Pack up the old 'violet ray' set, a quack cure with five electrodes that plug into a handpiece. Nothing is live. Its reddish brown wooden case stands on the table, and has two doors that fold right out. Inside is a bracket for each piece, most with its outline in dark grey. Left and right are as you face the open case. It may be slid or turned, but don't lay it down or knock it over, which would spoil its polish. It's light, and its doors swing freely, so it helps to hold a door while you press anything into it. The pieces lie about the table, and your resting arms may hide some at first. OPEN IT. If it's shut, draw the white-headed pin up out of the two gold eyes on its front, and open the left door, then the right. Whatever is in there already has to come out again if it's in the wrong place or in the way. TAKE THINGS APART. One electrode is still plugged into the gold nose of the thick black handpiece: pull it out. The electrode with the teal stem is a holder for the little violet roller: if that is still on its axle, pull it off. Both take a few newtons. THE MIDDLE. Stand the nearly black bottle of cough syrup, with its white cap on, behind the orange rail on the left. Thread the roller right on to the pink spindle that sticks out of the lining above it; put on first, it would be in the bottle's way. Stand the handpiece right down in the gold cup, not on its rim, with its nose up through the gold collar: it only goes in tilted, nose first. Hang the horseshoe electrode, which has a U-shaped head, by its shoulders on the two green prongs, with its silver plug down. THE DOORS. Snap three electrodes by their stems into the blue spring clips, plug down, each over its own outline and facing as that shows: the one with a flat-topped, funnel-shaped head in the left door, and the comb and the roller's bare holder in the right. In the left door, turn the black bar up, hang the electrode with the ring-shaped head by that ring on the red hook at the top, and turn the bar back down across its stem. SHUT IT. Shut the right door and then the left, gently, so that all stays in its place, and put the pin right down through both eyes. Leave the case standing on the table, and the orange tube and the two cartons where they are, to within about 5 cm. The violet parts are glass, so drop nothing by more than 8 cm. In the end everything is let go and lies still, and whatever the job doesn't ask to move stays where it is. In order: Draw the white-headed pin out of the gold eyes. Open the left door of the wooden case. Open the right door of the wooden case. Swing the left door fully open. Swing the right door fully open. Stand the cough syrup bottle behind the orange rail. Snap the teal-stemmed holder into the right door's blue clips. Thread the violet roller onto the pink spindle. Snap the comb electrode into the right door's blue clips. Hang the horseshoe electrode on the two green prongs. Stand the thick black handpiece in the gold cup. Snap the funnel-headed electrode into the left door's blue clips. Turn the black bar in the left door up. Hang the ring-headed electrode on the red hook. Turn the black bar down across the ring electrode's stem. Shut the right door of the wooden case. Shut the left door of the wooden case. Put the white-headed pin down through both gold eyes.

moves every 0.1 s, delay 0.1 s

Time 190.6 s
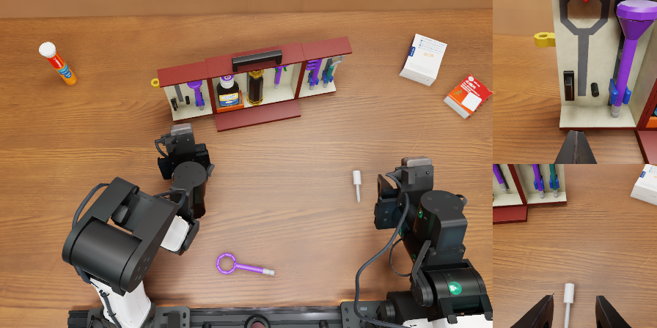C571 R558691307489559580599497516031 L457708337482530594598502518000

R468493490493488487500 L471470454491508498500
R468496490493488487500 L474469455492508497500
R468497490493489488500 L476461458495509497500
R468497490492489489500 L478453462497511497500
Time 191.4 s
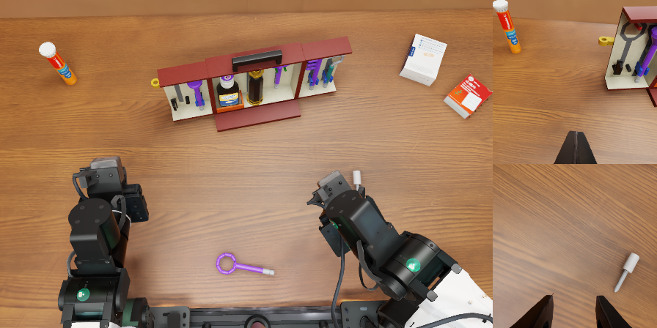C571 R535699294485584553580479557031 L437684307492546588599498510000

R457501486490486493500 L503502494497508500500
R456503485489484492500 L503500499499506501500
R455503484489484492500 L502498501500504501500
R454504483488483492500
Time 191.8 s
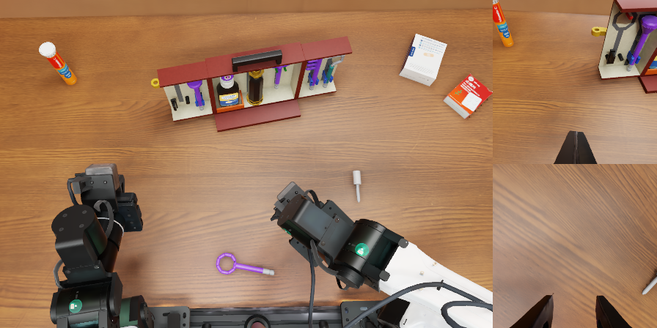C571 R523703288490592537565478572031 L438685305498549587600497504000

R454505482488483492500 L498499501
R454505481488482492500 L497499502
R454506481487482492500 L498499502
R454507480486482492500
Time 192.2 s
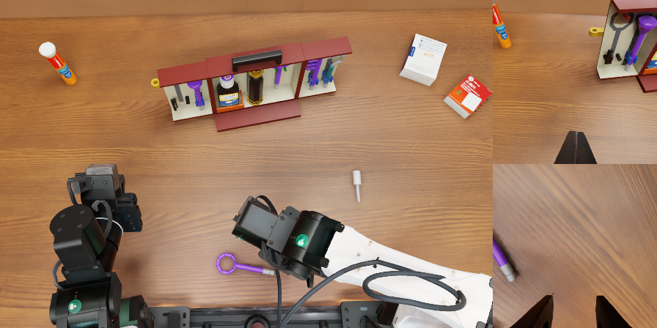C571 R511707282498598522549482585031 L438685306499549587600497503000

R453508479486481492500
R453509478486481492500
R455512480485482493500
R458514482485483493500
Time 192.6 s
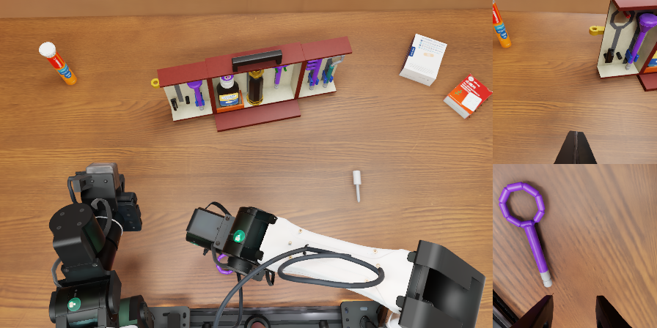C571 R498711276509599507531490594031 L438685306499549587600498503000

R474520486489487496500
R487525489493491500500
R497519492496494501500
R504515492497496498500
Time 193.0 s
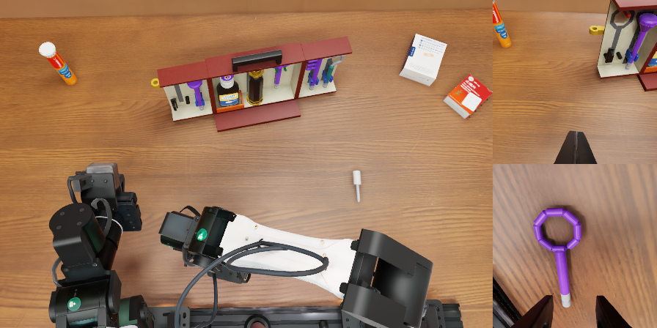C571 R493717273511599500523497597031 L438685306499549587600498503000

R503510493497497498500
R499507495498497499500
R498506495498498499500
R498506495
